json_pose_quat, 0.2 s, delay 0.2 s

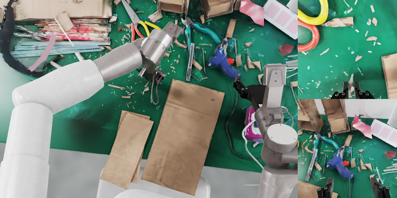R 462 -224 176, 79 14 -59, 17 -99 -1, 70. L 469 65 28, -1 -1 -100, -39 -92 1, 11. Camera 110 18 1125, 26 4 -97, 15 -99 0
{"right": {"position": [0.462, -0.224, 0.176], "rotation": [0.044, -0.889, -0.072, -0.450], "gripper": 0.070}, "left": {"position": [0.469, 0.065, 0.028], "rotation": [0.004, 0.980, -0.198, -0.004], "gripper": 0.011}}

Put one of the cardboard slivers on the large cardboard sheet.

{"left": {"position": [0.455, 0.013, 0.036], "rotation": [0.002, 0.967, -0.253, 0.002], "gripper": 0.000}}
